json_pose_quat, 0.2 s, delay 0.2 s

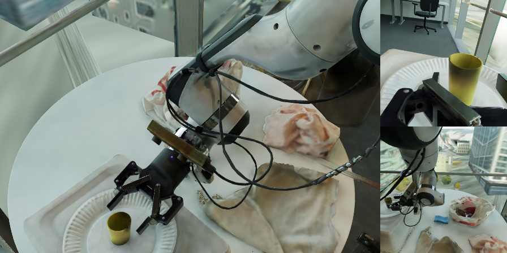R 492 321 206, -32 93 -18, 93 35 13, 71. Camera 139 389 813, 59 -37 -72, -53 -85 0
{"arm": {"position": [0.492, 0.321, 0.206], "rotation": [0.498, -0.402, -0.653, -0.405], "gripper": 0.071}}

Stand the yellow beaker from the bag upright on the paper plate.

{"arm": {"position": [0.510, 0.266, 0.255], "rotation": [0.505, -0.399, -0.656, -0.395], "gripper": 0.082}}
